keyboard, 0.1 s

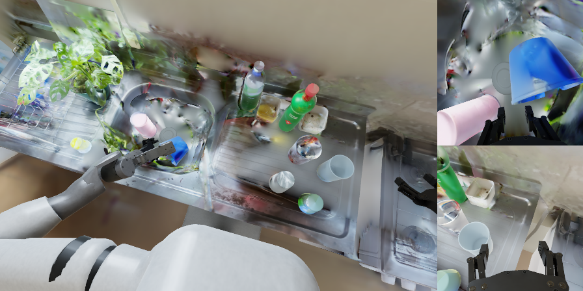R 516 556 86, -10 56 82, 99 0 12, 72. L -249 819 266, 20 81 56, 34 48 -81, 30. Camera 923, 0 95 31, 100 0 0

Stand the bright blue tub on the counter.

L> d1 f5 w3 x1
